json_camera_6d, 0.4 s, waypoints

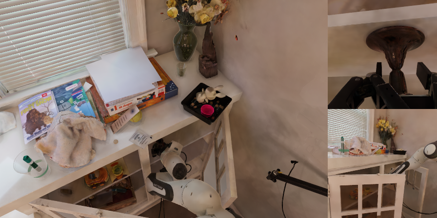R -23 217 1235, -27 -16 95, -94 27 -22, 56. Camera 1153, 1 -62 -78
{"arm": {"position": [-0.023, 0.217, 1.235], "rotation": [0.223, 0.950, 0.220, -0.937, 0.271, -0.219], "gripper": 0.056}}

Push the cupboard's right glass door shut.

{"arm": {"position": [0.007, 0.237, 1.191], "rotation": [0.231, 0.961, 0.155, -0.940, 0.261, -0.221], "gripper": 0.089}}
